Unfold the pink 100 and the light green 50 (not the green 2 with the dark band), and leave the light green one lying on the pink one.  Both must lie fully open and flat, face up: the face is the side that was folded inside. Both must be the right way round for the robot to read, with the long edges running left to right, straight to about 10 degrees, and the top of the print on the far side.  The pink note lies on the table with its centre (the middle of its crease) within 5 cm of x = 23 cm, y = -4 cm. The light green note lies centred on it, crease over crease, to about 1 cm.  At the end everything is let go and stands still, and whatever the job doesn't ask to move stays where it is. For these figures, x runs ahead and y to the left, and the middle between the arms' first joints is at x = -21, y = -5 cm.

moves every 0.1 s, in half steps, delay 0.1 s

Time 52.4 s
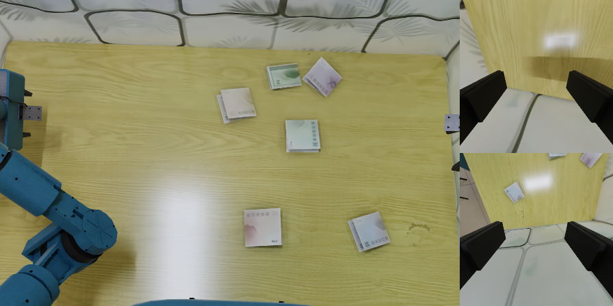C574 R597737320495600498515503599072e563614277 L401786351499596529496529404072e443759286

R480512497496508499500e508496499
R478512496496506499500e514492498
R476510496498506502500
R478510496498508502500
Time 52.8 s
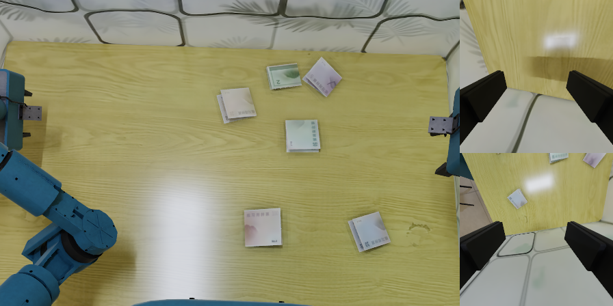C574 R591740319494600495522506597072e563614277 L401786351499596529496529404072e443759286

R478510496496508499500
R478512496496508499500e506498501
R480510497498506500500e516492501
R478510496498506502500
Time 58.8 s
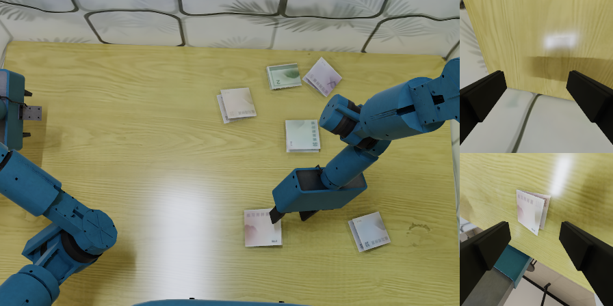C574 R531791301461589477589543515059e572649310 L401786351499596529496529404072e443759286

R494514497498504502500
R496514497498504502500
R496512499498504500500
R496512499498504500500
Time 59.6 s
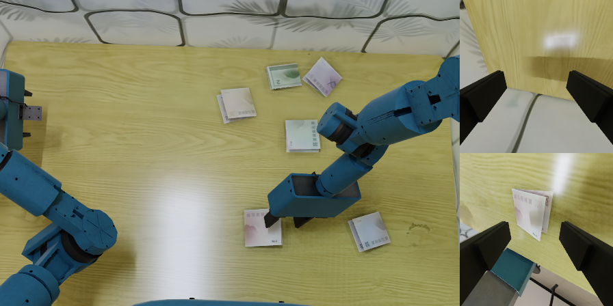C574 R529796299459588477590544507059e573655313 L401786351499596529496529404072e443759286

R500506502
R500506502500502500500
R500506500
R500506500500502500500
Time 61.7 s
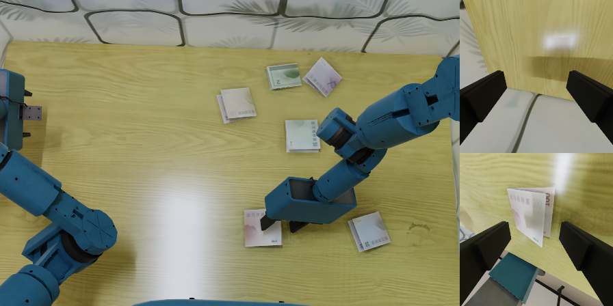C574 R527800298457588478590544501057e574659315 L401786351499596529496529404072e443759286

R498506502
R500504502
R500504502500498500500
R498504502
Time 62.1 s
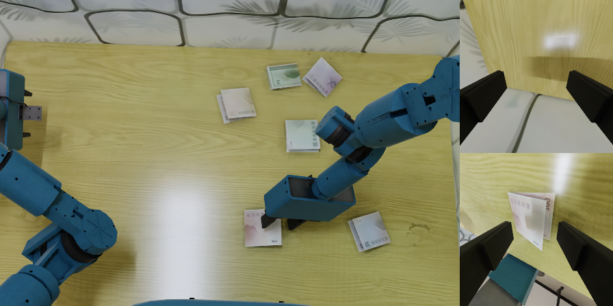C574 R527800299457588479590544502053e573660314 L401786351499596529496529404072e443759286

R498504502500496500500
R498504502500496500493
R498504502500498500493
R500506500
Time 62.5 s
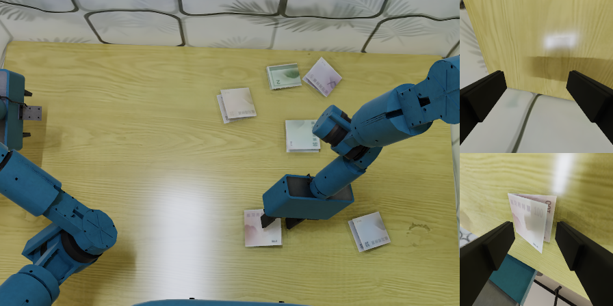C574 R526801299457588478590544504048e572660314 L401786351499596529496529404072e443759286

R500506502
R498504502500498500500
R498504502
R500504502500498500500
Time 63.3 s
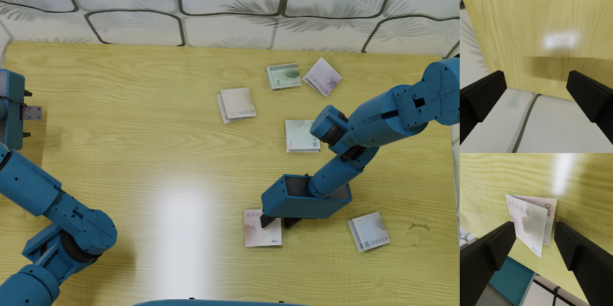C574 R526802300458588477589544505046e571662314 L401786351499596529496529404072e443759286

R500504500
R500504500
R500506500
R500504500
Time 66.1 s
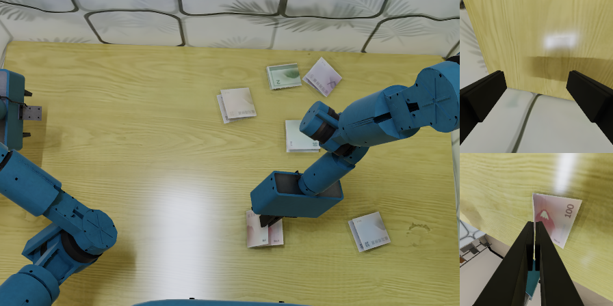C574 R520793299457587477589545504001e566653309 L401786351499596529496529404072e443759286

R498398502
R501440504
R499484504
hold
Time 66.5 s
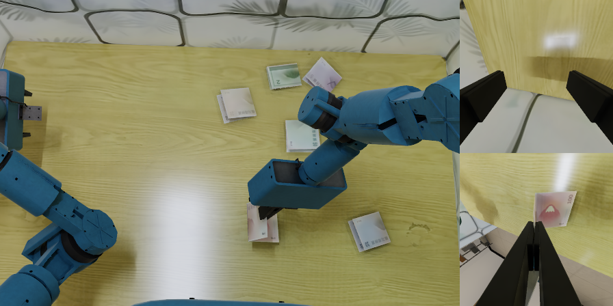C574 R519777299458588477589545504001e563639300 L401786351499596529496529404072e443759286

hold
hold
hold
hold
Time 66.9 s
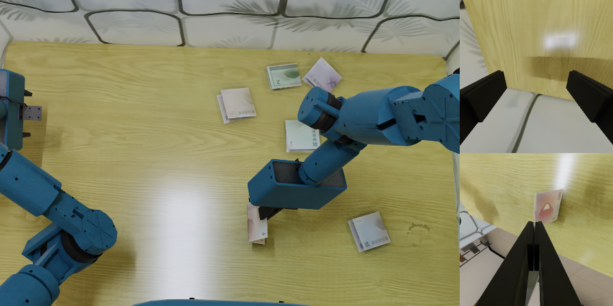C574 R519777299458588477589544504001e563638300 L401786351499596529496529404072e443759286

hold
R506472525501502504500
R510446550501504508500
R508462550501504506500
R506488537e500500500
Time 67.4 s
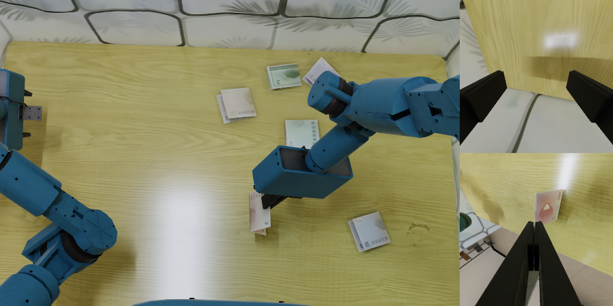C574 R520772305455586478588547503000e566636300 L401786351499596529496529404072e443759286

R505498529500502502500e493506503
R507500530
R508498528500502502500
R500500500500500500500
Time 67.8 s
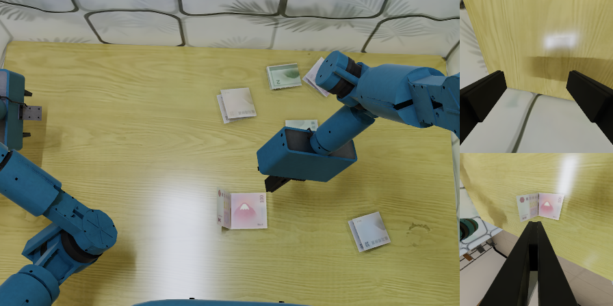C574 R521770312453586478587548502000e567636300 L401786351499596529496529404072e443759286

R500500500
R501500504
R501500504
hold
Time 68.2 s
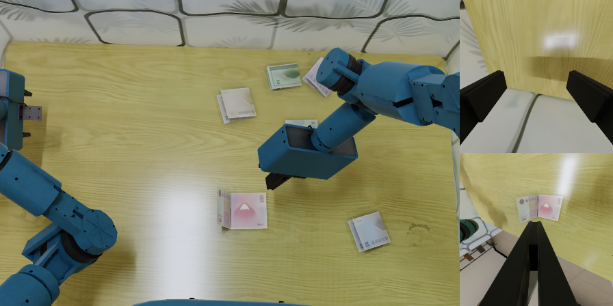C574 R522771312453586478588548502000e567637301 L401786351499596529496529404072e443759286

hold
R509494506502498498540 L511500498500504500500
R519488509505494497540 L519500493500508500500
R522486512505492497540 L522500489500510500500e474524484
R525488510505492497540 L522500489500510500500e463530482
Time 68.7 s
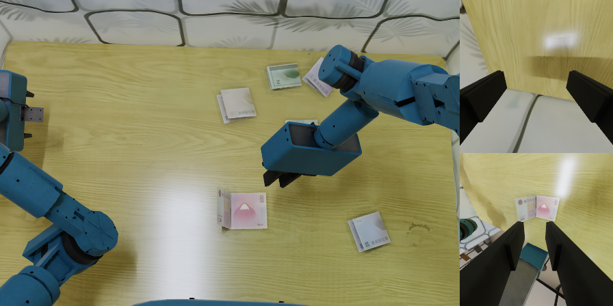C574 R523770313455587478588547504025e567636300 L402786350499595530494530405072e443760285

R525488510505492495528 L516500488500510502500
R522486512505492495512e488488486 L520500489500510500500
R522486512505494497500 L522500489498510500500e476518488
R517490509503496496500 L515500492500508500500e465522490
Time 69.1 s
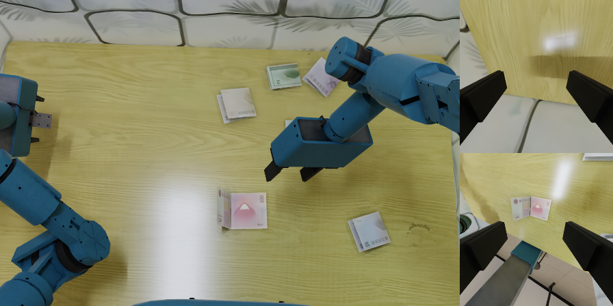C574 R529766315459589479589544512068e566633298 L408786348502595530486530406072e439764282

R515490509503494496500 L512500492500508502494
R521488510505492497500 L520500487500508500494
R523486510505492497500 L524498488500510500500e482514489
R523488510505494495500 L524500488500512500500e473516489
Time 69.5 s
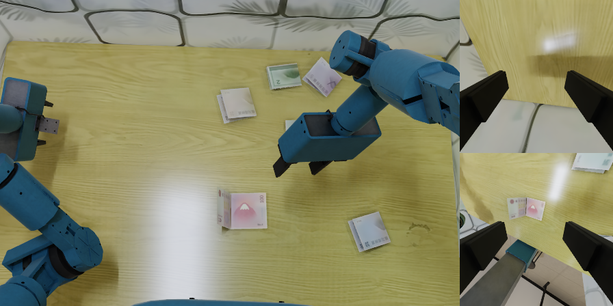C574 R533764317463590479589541517068e566631296 L413786345504595530480530407068e436767279

R522488512505494495500 L518500489500510502500
R522486512505492495500 L524500490498510500500
R521488510505492497500 L522500491500510500500
R521488510505494497500 L522498489500510500500e477512492
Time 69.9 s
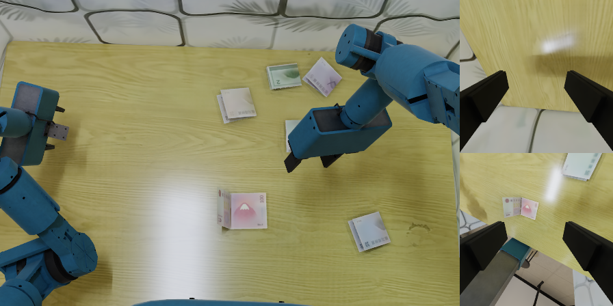C574 R538762319467592480590537523068e566628294 L417786343506596529473529408067e433769277

R521488510505494495500 L524500488500512500500e473514491
R520488512505492495500 L520500489500512502500
R523488510505492497500 L524500488500510500500
R523486510505492497500 L526498488500510500500
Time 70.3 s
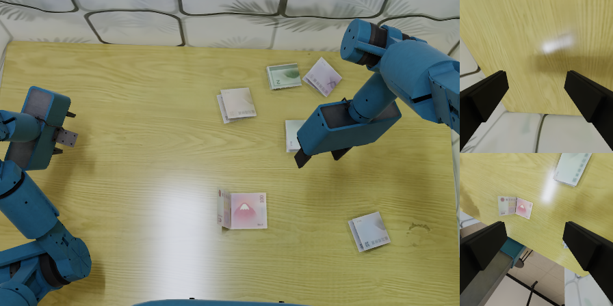C574 R542759322471594482589534530068e566627292 L422785341508596528465529411067e431771276

R520486512505492497500 L526500488498512500500e487508496
R515490509503496496500 L520500491500510500500e480508497
R515492507503496496500 L514500490500508500494
R519490509503494496500 L522500489500510500494
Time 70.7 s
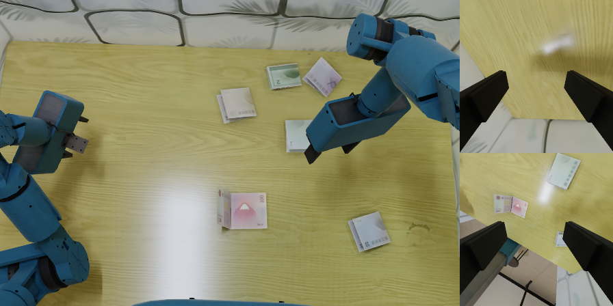C574 R546757323474595483589531534068e566625291 L427785339511596527458529414067e430772275

R521488510505494497500 L526498490500510500500
R521488510505494497500 L524498488500512500500
R519488507503492496500e489496490 L526498488500512500500e488506496
R519488509505492495500e488496490 L526500488500510500500e486506498
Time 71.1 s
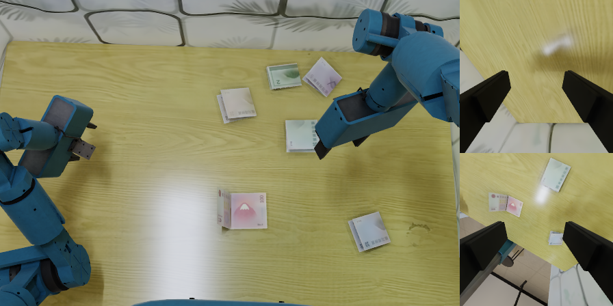C574 R550755325477596485588527539068e567624290 L431785336513596526453529417062e431772274

R515492509505496497500 L516500490500508502500
R513492506502496498500 L518500491500508500500
R517492507503494496500 L524500490500510500500
R519490509503494496500 L524500488498512500500
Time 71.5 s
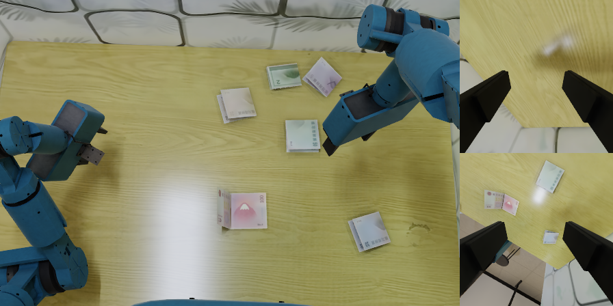C574 R554753327480597486587524544068e566622289 L437785334515596525446529421062e429773273

R517488509503494496500 L526498488500512500500e492502501
R517490509505494497500 L526498488500512500500e490504500
R517490507505494497500 L522500487500512500500
R513492506 L517498493500508500500
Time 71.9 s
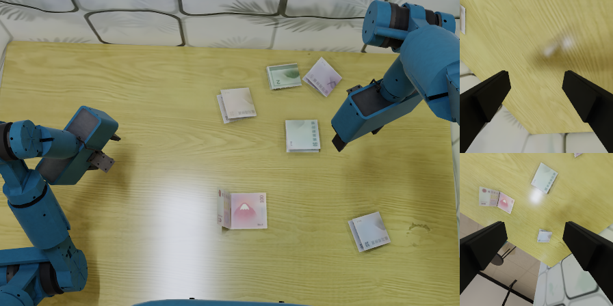C574 R557751328483598487585521548068e566621288 L443784331517596523440529426062e429773272

R511492506502496498500 L520498491500508500494
R513492506503496496500e489498492 L524500490500510500494
R515492507503496496500e487500492 L526500488500512500500e494502501
R517492507503494496500 L526498488500512500500e491502503
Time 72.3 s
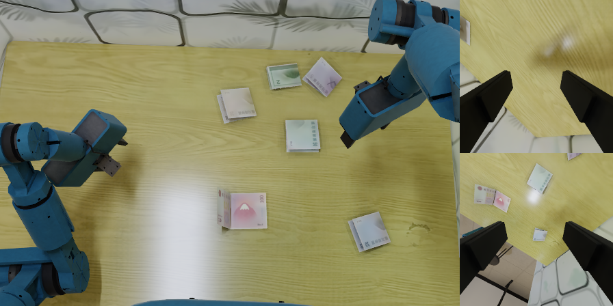C574 R561749330486598489584518551068e566620287 L446784330518596522435529429058e430773272

R517490509505494497500 L524498488500512500500
R515490509505496497500 L526500488498512500500
R509494506 L518500491498508500500
R510494504502496498500 L518498491500508500500
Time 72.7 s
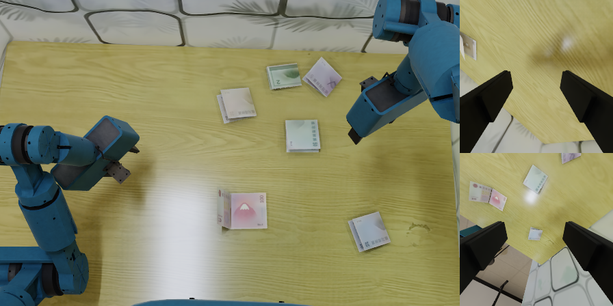C574 R564747331488599491582515555068e565620285 L452784326521596520429528436057e430774271

R513492506502494498500 L524498490500510500500e493502503
R513492506502496498500e488502496 L526500488500512500500e491502505
R513494506503496496500e485502493 L524500490500512500500
R513492506503496496500 L526498488500510500500
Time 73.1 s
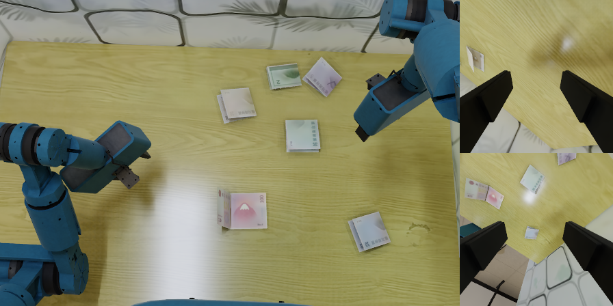C574 R567746332490599492581513558068e565619284 L457784324523596518424529442057e430774272

R513492506502496498500 L526498488500510500500
R509494506 L520500491500510500500
R508496503502496498500 L520500491500510500494e491500507
R510494504e487502494 L522498489500510500494e490500509
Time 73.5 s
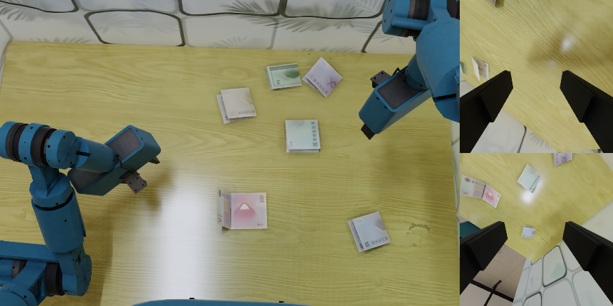C574 R569744334492599494579510560068e565619284 L462784322524596516420529448056e432773271

R511492506502496498500e487502496 L522498489500510500500
R511494506 L526498488500512500500
R509494506503496496500 L526500488500512500500
R511494506 L526500488500512500500
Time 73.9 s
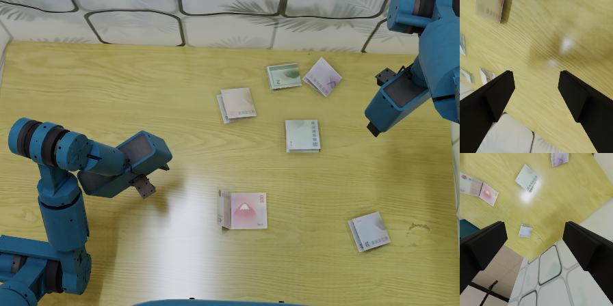C574 R571743334493600495578509562068e563619283 L466783320525596515417529453052e431773272

R508496503 L520500491500508500500e492498511
R506496503502498498500 L520498491500508500500e488498514
R508496503 L520498491500510502500
R508496503502496498500 L524498488500512500500
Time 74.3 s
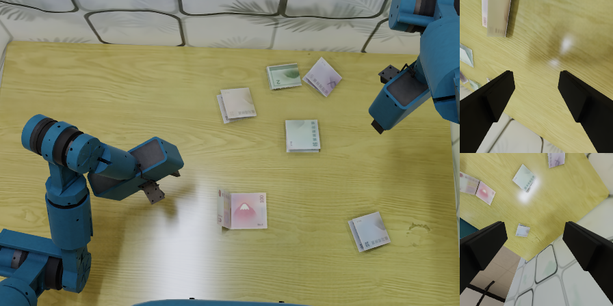C574 R572742335495600496577507563068e563618282 L472783317526596512413529460052e431773273

R510496504 L526500488500512500500
R508494503500498498500 L526500488500512500500
R508494503500498498500e488504498 L526498488500512500500e498496512
R506496503e488504498 L518498491498508500500e489496514
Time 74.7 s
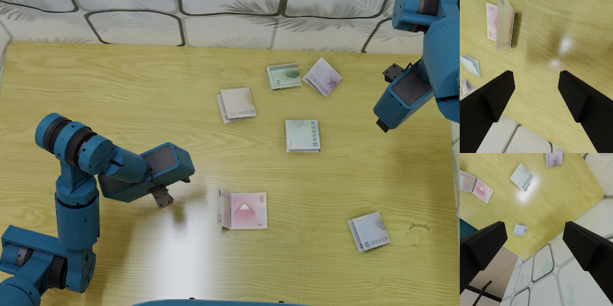C574 R574741336496600497576505565068e563618282 L478783314527596509410529468052e433772274

R506498503502498498500 L518498491500508500494
R506498503 L524500490500510500494
R506496503 L526500488500512500500
R506498503500498500500 L526498488500512500500
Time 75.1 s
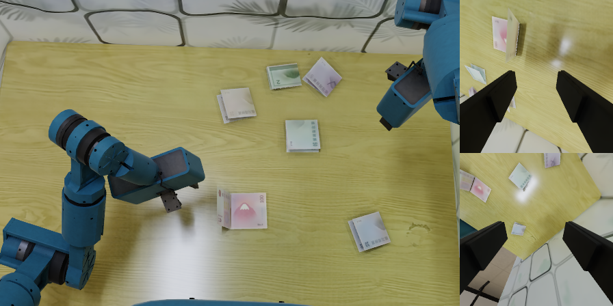C574 R575740337497600498575504566068e562618282 L482783312528596507408528474047e433771275

R504498503 L524498488500510500500e495494515
R504496503502498498500 L522498489500510500500e491494519
R504498503e490502496 L517500495500510502500
L511500496
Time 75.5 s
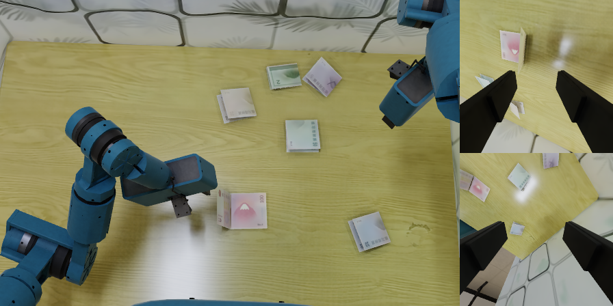C574 R576740338497600499574503567068e562618282 L487782310528596505406529482047e434770277

R502500500 L509500495500504500500
L513500494500506498500
R502498500 L515498494500506500500e491496515
L513498494500506500500e489494518
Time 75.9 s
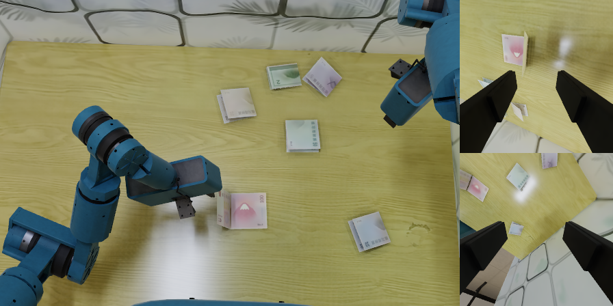C574 R577740338498600499574502567068e562618281 L490782309529596504405529486047e435770278

L511500496500506500500
L509500495500504500500
L509500495500504500500
L509500495e492496513
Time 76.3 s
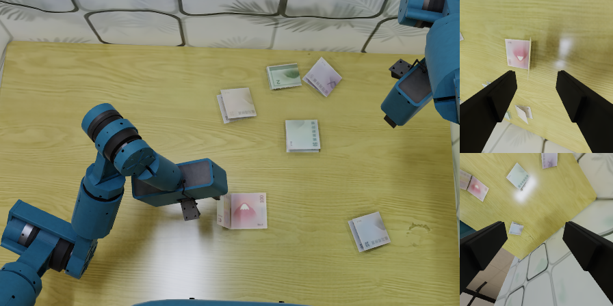C574 R577739338498600499574502567068e562618281 L491782308529596503405529489047e434769280

R502500500500498500500 L509500497500504500500e489494516
L504500499
L505500497500502500500
L505500497
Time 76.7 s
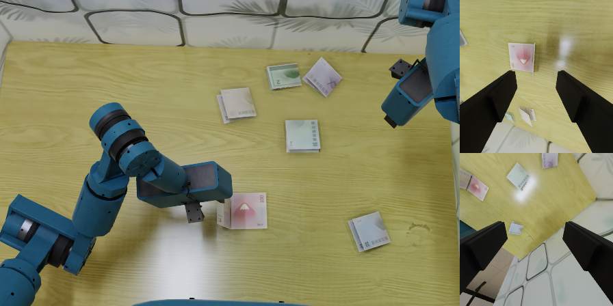C574 R577739338498600499573502568068e562618281 L493782307529596502405529491047e433768282

L504500499500504500500e492494513
L504500499e489494516
L502500500
R500498500 L504500499
